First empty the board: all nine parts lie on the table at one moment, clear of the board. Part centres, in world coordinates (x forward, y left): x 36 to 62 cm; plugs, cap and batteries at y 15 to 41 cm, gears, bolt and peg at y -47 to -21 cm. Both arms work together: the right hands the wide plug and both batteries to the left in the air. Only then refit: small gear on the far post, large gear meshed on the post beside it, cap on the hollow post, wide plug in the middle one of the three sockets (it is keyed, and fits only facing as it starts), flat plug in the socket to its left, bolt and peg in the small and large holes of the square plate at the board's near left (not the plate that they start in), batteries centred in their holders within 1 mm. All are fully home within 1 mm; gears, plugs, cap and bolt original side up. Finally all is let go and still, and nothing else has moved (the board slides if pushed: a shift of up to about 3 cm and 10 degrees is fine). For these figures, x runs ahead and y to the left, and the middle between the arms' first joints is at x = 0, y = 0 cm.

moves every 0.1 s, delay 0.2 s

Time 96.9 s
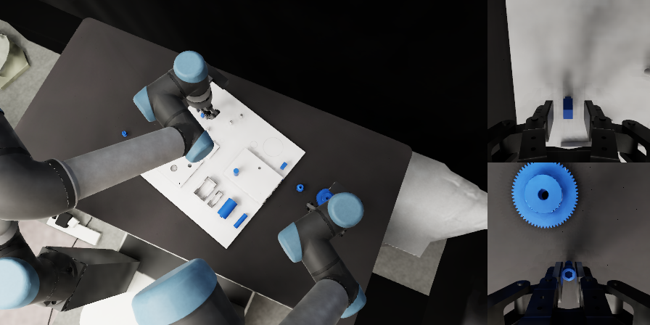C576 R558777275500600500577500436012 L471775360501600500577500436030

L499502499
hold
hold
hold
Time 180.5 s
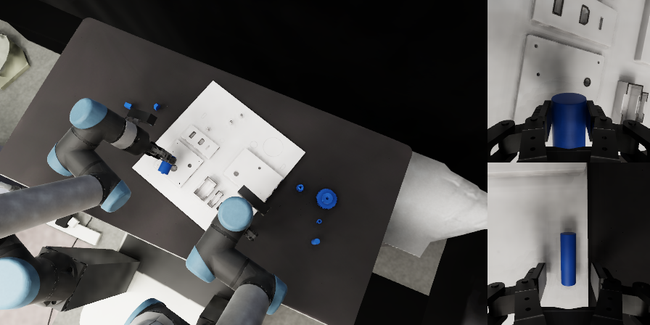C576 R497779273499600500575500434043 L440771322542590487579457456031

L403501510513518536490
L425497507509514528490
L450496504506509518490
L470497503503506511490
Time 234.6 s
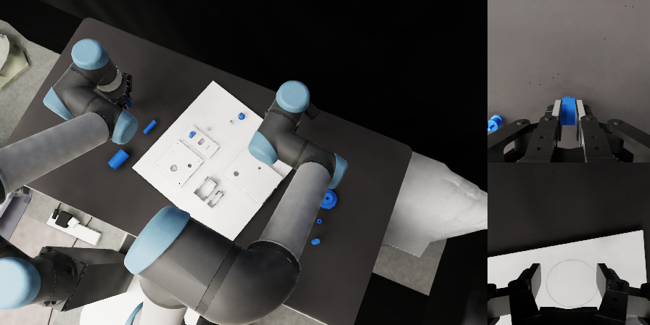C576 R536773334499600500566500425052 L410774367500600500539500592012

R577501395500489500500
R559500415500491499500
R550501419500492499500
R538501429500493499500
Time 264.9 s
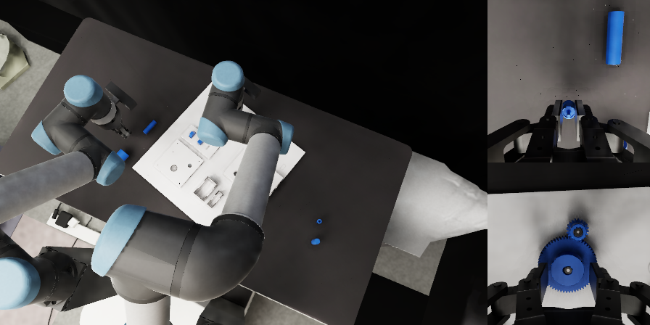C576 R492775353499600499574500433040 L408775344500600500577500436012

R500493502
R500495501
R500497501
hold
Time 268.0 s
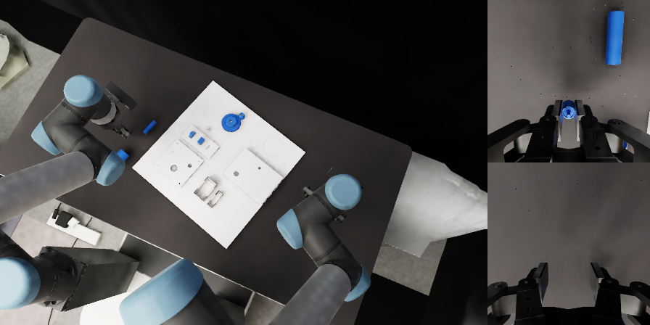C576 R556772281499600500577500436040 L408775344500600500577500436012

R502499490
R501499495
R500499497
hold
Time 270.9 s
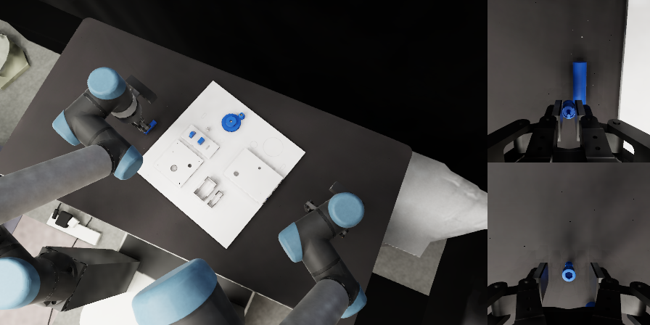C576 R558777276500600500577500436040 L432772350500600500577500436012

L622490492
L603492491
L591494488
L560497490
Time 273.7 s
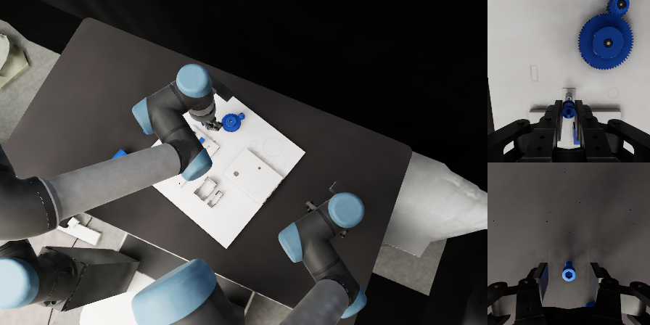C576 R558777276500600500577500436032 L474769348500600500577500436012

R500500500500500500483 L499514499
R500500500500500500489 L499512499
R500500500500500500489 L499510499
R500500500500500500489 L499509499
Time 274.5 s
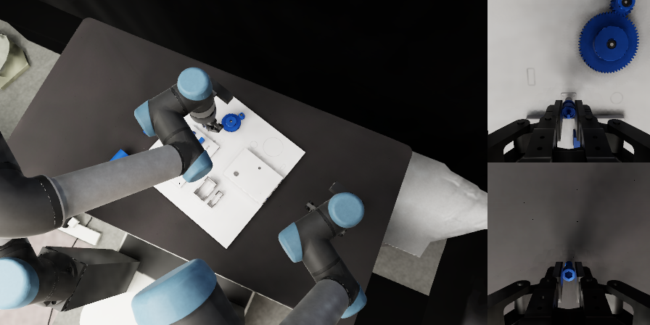C576 R558777276500600500577500436012 L474772348501600501577500436012

R500494500 L499506499
R500492500 L499505499
R501493500 L499503499
R501492500
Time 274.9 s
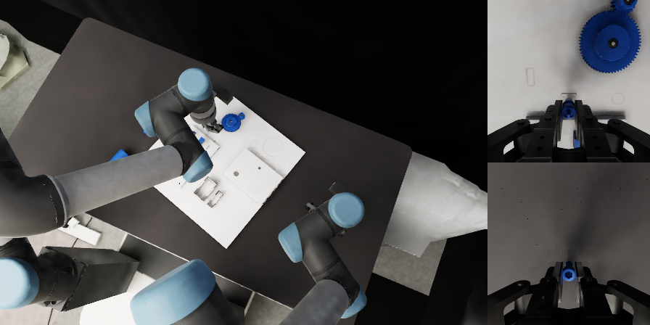C576 R557776276499600500577500436012 L474773348500600500577500436012

R501492500 L500500499
R501493500
R501493500 L500500500
R501493500
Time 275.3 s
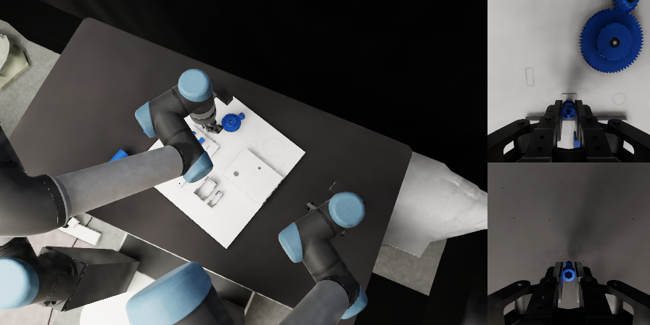C576 R557774275499600500577500436012 L474774348500600500577500436012

R501493500
R502494501 L500500500
R502494501
R502494501 L500501500
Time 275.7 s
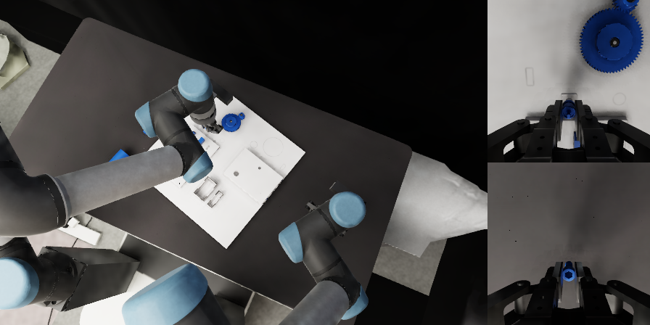C576 R557773275499600500577500436012 L474774348500600500577500436012

R501494500
R501494500
R501495500
R501495500
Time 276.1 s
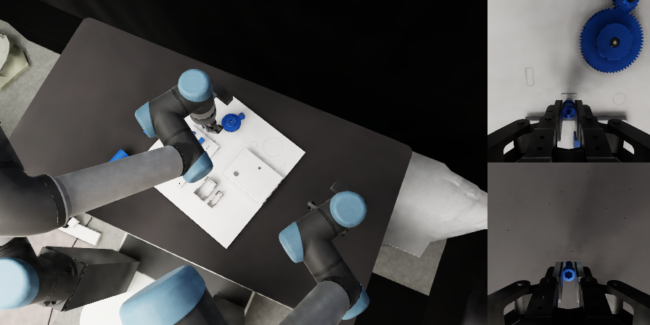C576 R557772275499600500577500436012 L474774348500600500577500436012

R501495501
R502495501
R502495501 L500501500
R502495501
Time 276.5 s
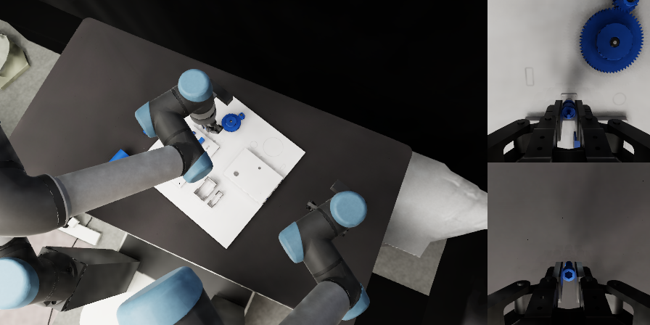C576 R557771275499600500577500436012 L474774348500600500577500436012

R501496500
R501497500
R501497500
R501498500
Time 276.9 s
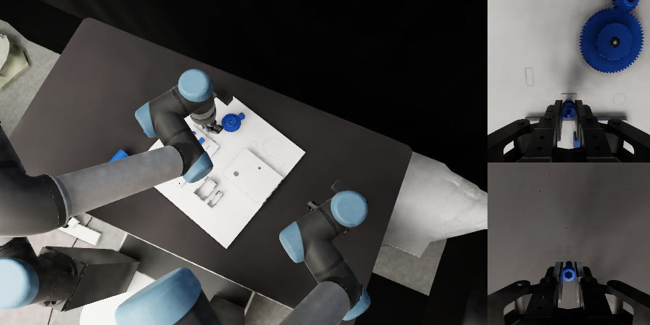C576 R557770276499600500577500436012 L474774348500600500577500436012

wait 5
L500501500
L500502500
hold
hold
hold
L500501500
hold
hold
hold
hold
L500501500500500500514
L500501500500500500510
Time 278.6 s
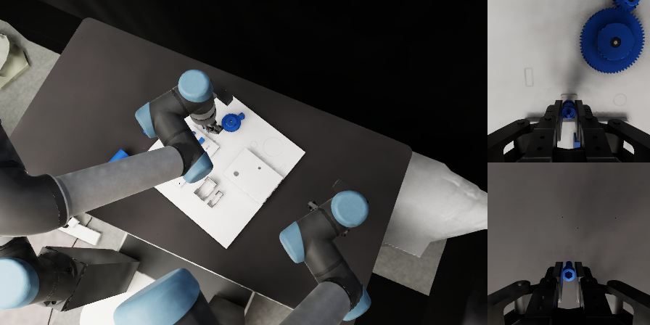C576 R558770276500600500577500436012 L474775348500600500577500436012

L500501500500500500510
L500501500500500500510
L500495500500500500532
L501488500500500500521
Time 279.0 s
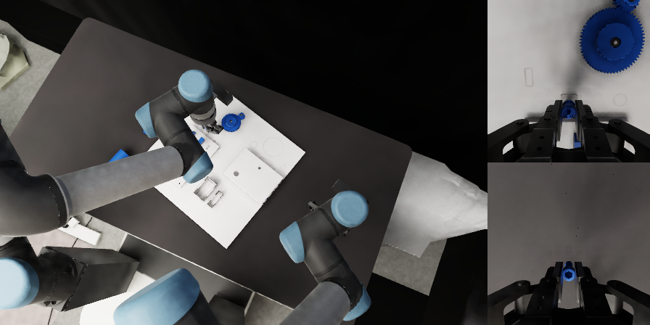C576 R558770276500600500577500436012 L474775348500600500577500436024

L501482500500500500523
L501476501500500499523
L502478501501500499514
L502482501
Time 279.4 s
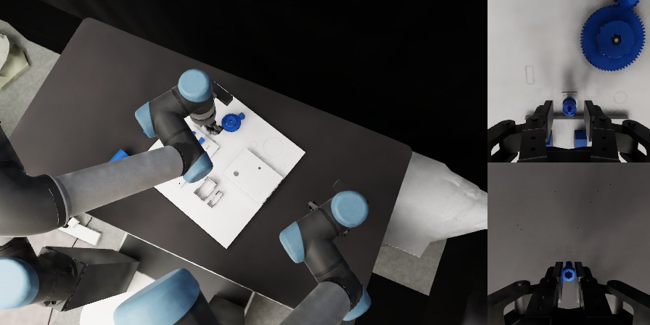C576 R558770276500600500577500436012 L473773347499600500577500436045

L502487501
L503490501
L503492501
L503494501
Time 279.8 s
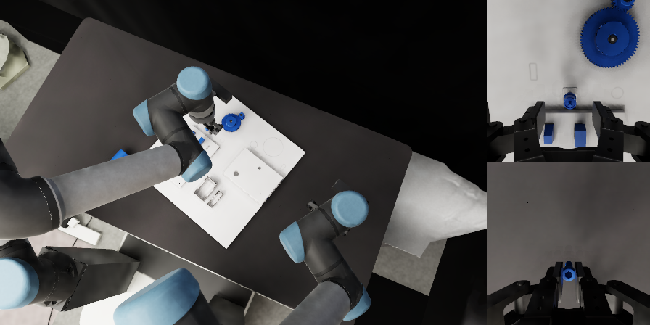C576 R558770276500600500577500436012 L473770347500600500577500436045

L502495501
L501498501
L501499500
hold
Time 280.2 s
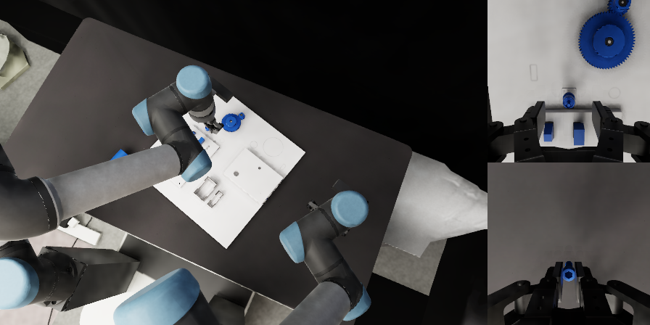C576 R558770276500600500577500436012 L474768348500600501577500436045

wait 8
L490498504499499500500
L465490516499497500500
L425477530499495500500
L379463542500492500500
L391466536500493500500
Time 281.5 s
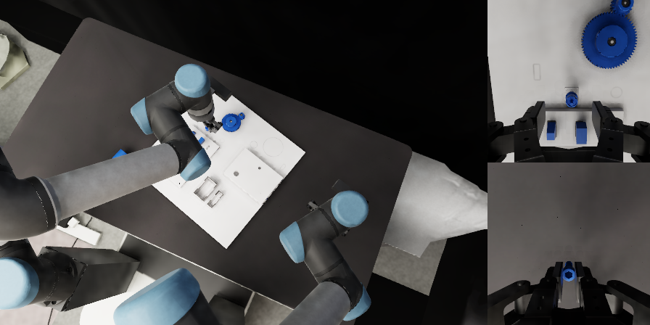C576 R558770276500600500577500436012 L470767350500600500577500437045

L357458535500491500500
L390468523500493500500
L355462517500491500500
L387471510500493500500
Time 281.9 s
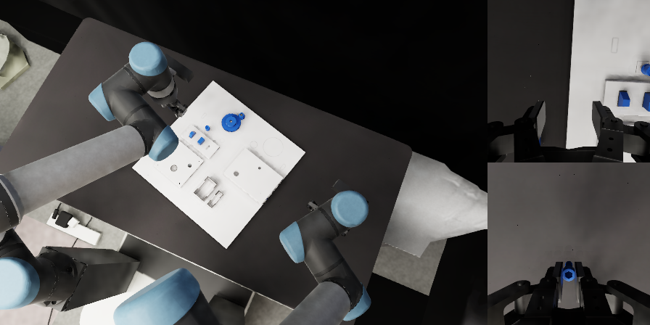C576 R558770275500600500577500436012 L441758359500600500581500442045

L352465499500491500500
L385473495500493500500
L355469481500491500500
L389477481500493500500
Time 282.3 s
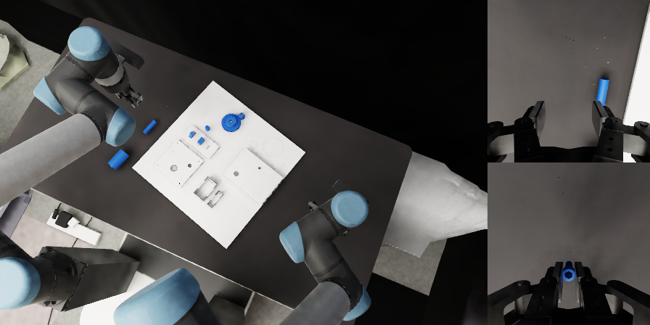C576 R558770275500600500577500436012 L410751361500600500585500447045

L367475466500491500500
L400482470500493500500
L386481456500492500500
L385482446500492500500
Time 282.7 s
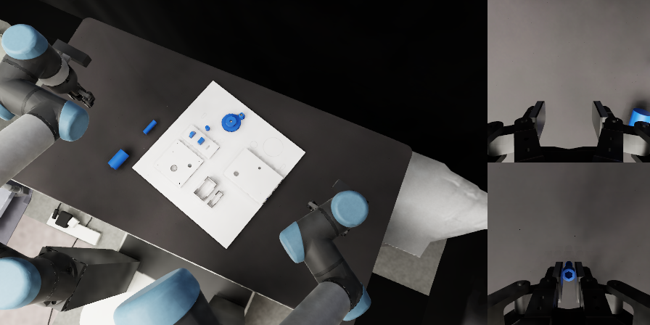C576 R558770275500600500577500436012 L381745356500600500588500453045

L408486454500493500500
L416488452500494500500
L437492460500495500500
L457495471500496500500
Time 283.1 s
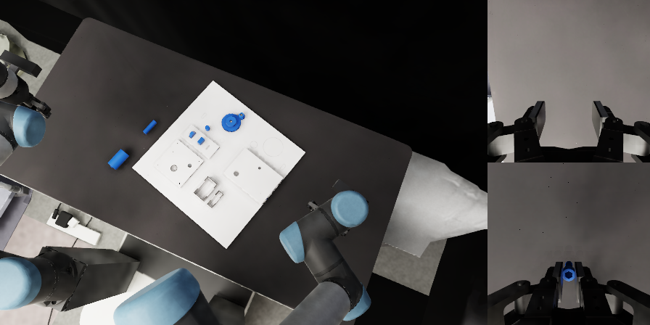C576 R558770275500600500577500436012 L356741345500600500591500459045

L473497481
L485498489
L492499494
L495499496
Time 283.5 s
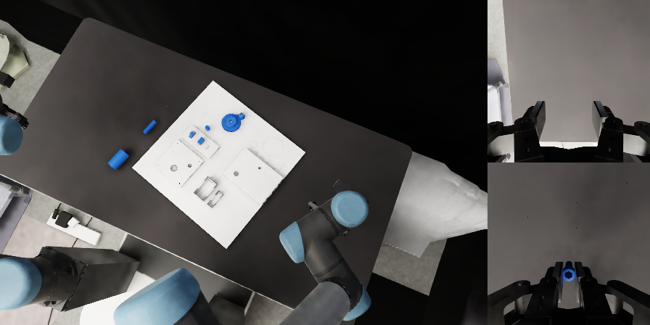C576 R558770275500600500577500436012 L347740339500600500592500461045

L497499498
hold
hold
hold
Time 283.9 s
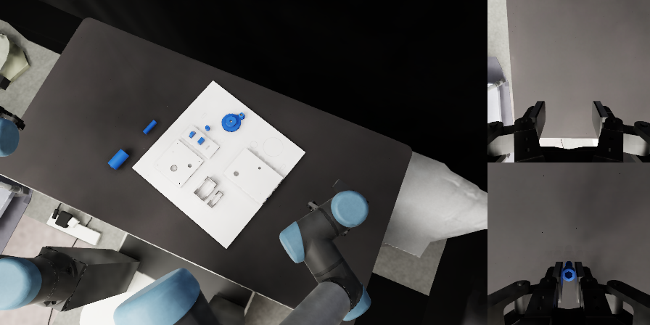C576 R558770275500600500577500436012 L345740338500600500592500462045

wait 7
R497500504
R487500515
R471500532
R451499550
R428498567
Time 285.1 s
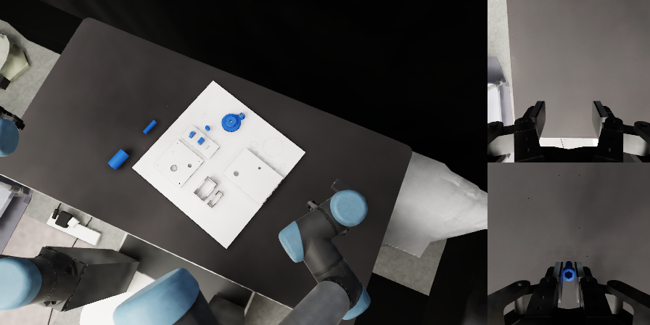C576 R556770277500600500577500436012 L345740338500600500592500462045

R405498579
R420498564
R403498566
R387498564
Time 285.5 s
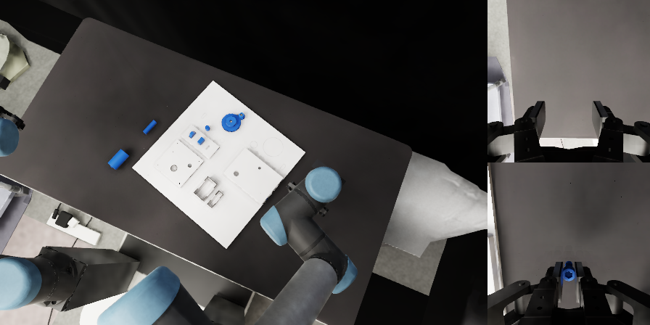C576 R539770293500600500577500436012 L345740338500600500592500462045

R407498550
R389499550
R377499545
R400499534
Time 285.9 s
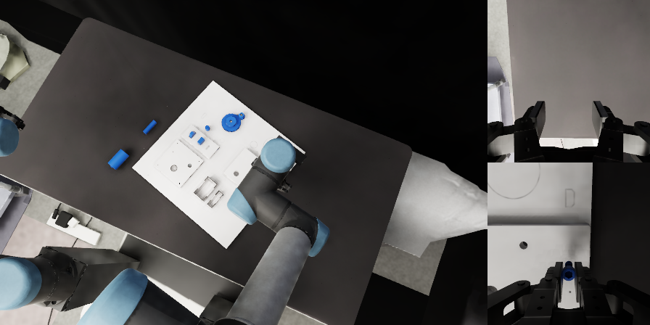C576 R515770307500600500577500436012 L345740338500600500592500462045

R389499529
R386499522
R384499517
R393499511
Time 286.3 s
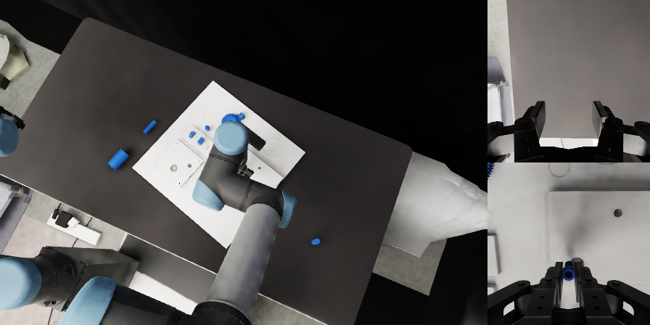C576 R489770315500600500577500436012 L345740338500600500592500462045

R415499506
R443499503
R466499502
R482499501
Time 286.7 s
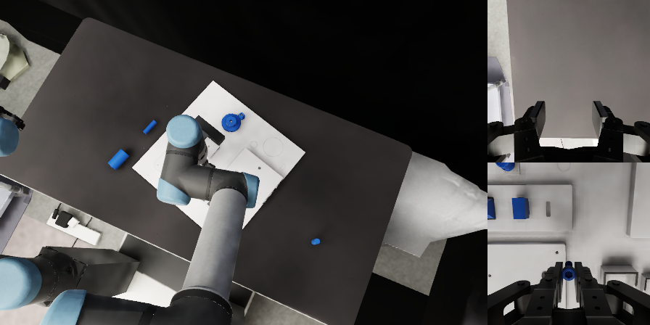C576 R465770318500600500577500436012 L345740338500600500592500462045

R492499501
R496499501
R498499502
R499499502
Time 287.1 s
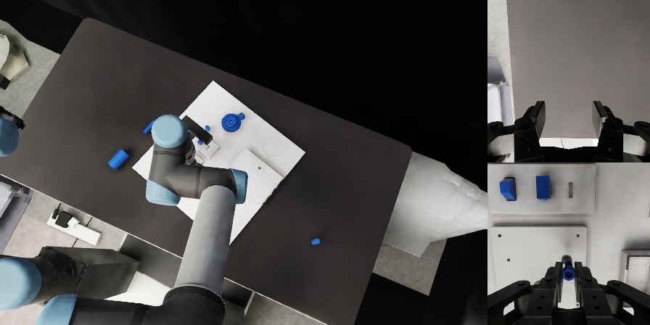C576 R461769318500600500577500436012 L345740338500600500592500462045

hold
hold
hold
hold
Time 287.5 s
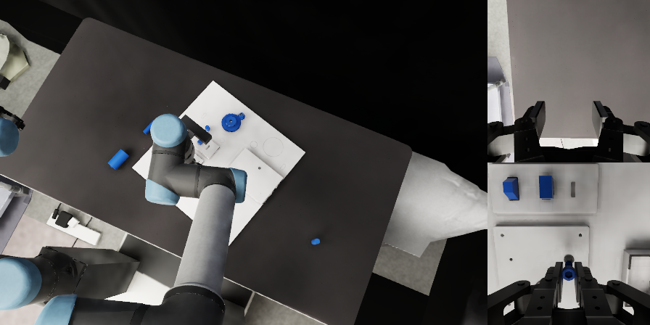C576 R460769318500600500577500436012 L345740338500600500592500462045

hold
R501502499
R500504499
R500505499
R500506499
R500506499
R500506499
R500506499
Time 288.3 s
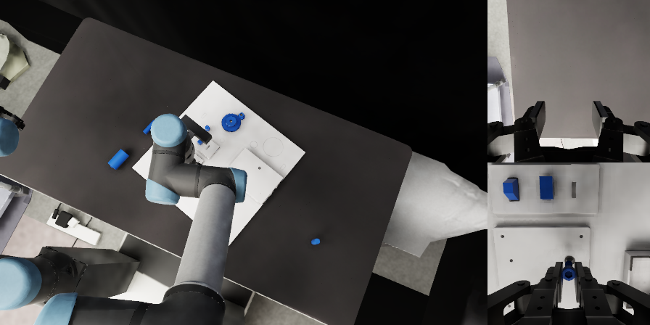C576 R460770318500600500577500436012 L345740338500600500592500462045

R500506498
R500506498
R500505498
R500505499
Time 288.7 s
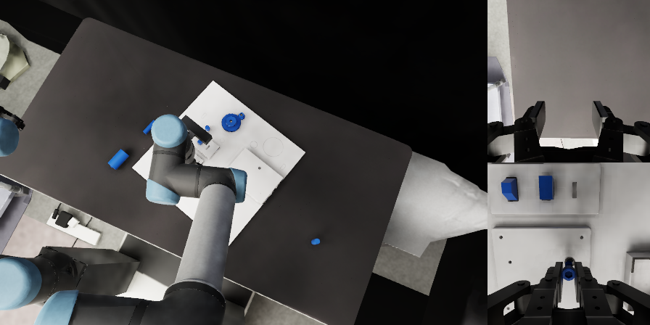C576 R460771318500600500577500436012 L345740338500600500592500462045

R500505499
R500504499
R500504499
R500503498
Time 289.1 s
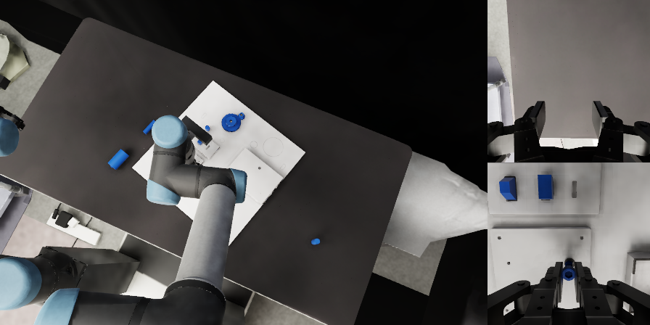C576 R460772318500600500577500436012 L345740338500600500592500462045

R500503498
R500503498
R500503499
R500502499
R500502499
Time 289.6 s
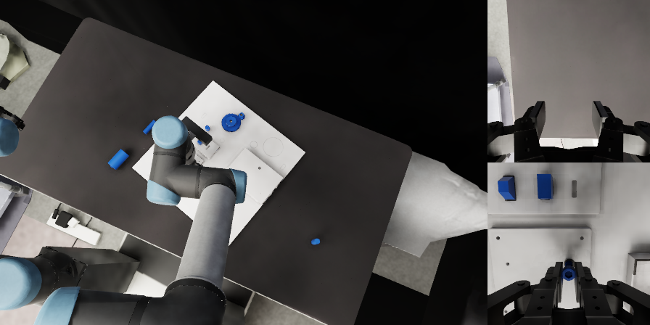C576 R460773318500600500577500436012 L345740338500600500592500462045

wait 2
R500502499
R500502499
R500503499
R500503499
R500503499
R500503499
R500503499
R500503499
R500503499
R500503499
R500503499
R500503499
R500503499
R500503499
R500503499
R500503499
R500503499
R500503499
R501502498500500499490
R501501497501500499490
R501501497
R501501498
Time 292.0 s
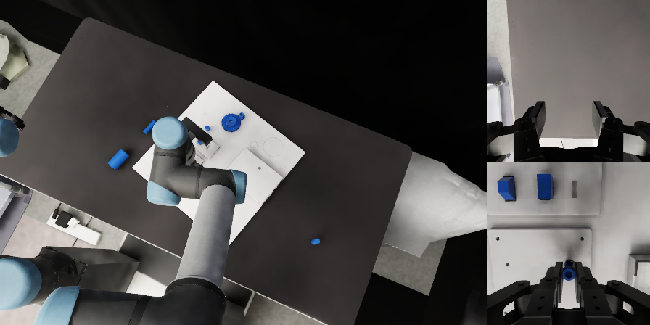C576 R460773318500600501577501436012 L345740338500600500592500462045

R501501498
R501502499
R501502499
R501502499
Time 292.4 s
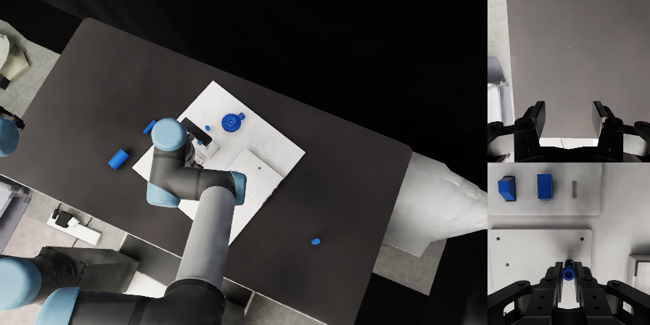C576 R460773318500600502577501436012 L345740338500600500592500462045

R500502499
R500502499
R499502499
R499502498
R499502498
R500502497
R500502497
R500503497
R501503497
R501503497
R502503497
R502503498
R501503498
R501503499
R500503499
R500503499
R500503498
R500503498
R500503498
R500503498
R500503498
R500503498
R500503498
R500503498
R500503498
R500503498
R500503498
R500503498
R500503498
R500499498
R500495498
R500495498
R500495499
R500495500
R500496501
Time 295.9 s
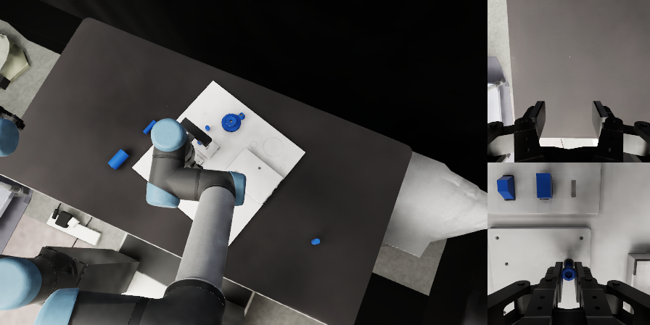C576 R460773318500600501577501436012 L345740338500600500592500462045

R500496501
R501496501
R501496501
R500497501
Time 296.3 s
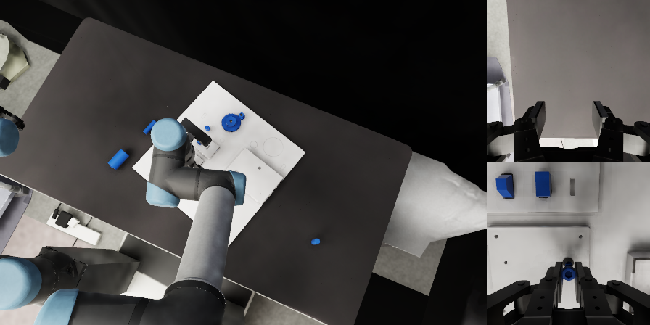C576 R460773318500600501577500436012 L345740338500600500592500462045

R500498501
hold
hold
hold
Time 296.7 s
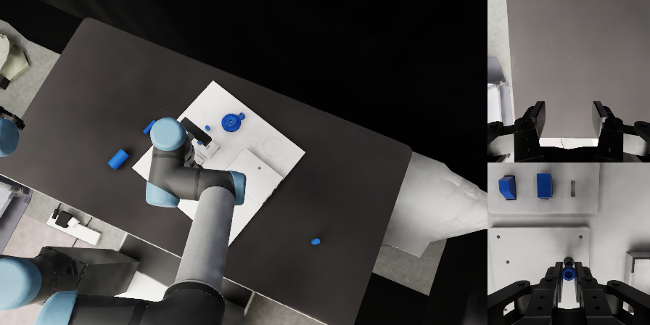C576 R460772318500600502577501436012 L345740338500600500592500462045

hold
R500502500501500499490
R500503500
R500504500502500498490
R500504499
R500504499
R500504498
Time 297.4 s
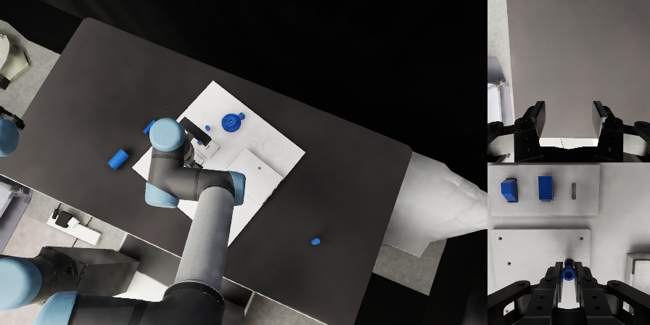C576 R460772318502600503577501436012 L345740338500600500592500462045

R500504498
R500504498
R500504498
R500503499
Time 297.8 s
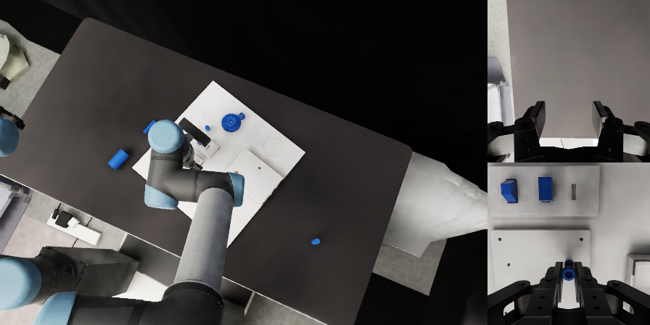C576 R460772318502600504577501436012 L345740338500600500592500462045

R500502500
R500502500
hold
hold
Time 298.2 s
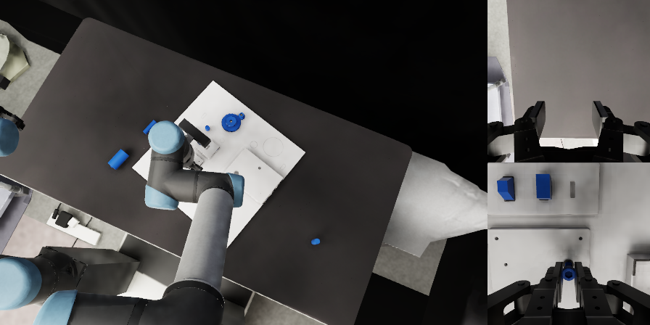C576 R460773318502600503577500436012 L345740338500600500592500462045

hold
R500501500
hold
hold
R500501500
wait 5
R500501500
R500502500
R500503500
R500503500
R500504500
R500503500
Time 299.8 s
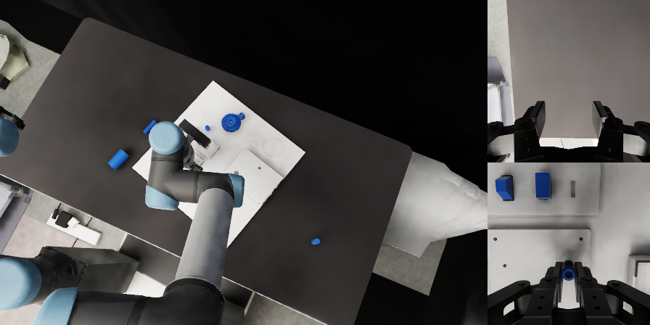C576 R460774318502600503577500436012 L345740338500600500592500462045

R500503500
R500502500
R500502500
hold
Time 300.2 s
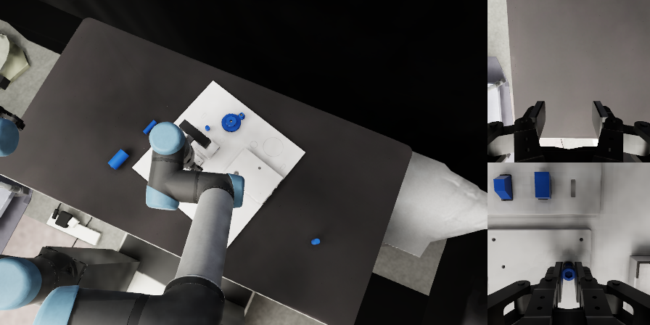C576 R460775318502600503577500436012 L345740338500600500592500462045

hold
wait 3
R500501500500500500514
R500500500500500500509
R500500500500500500509
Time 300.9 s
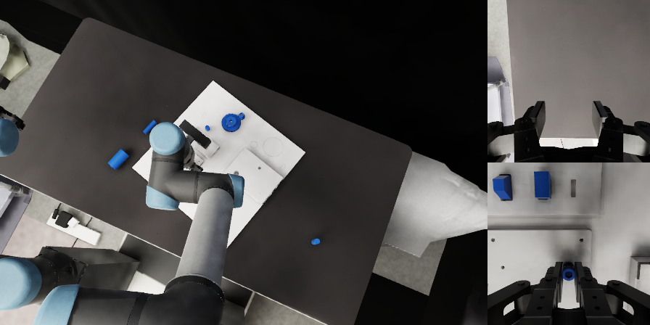C576 R460775318502600503577500436012 L345740338500600500592500462045

R500500500500500500509
R500494500500500500522
R500488500500500500512
R500482500500500500514
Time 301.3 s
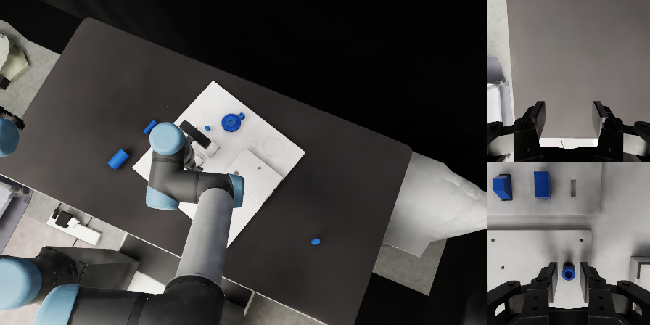C576 R460775318502600503577500436020 L345740338500600500592500462045

R500481501500500500514
R500484502500500500508
R500488502
R500491502
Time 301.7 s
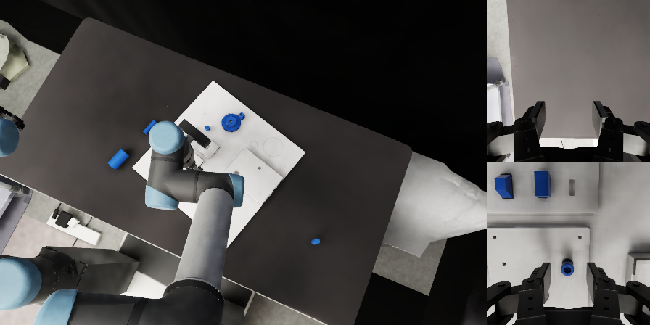C576 R460773317502600503577500436035 L345740338500600500592500462045

R500493502
R500494502
R500495502
R500496502
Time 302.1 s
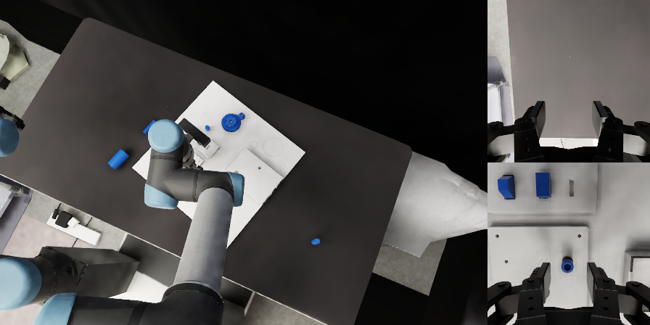C576 R460771318502600502577500436035 L345740338500600500592500462045

R500498501
hold
hold
hold
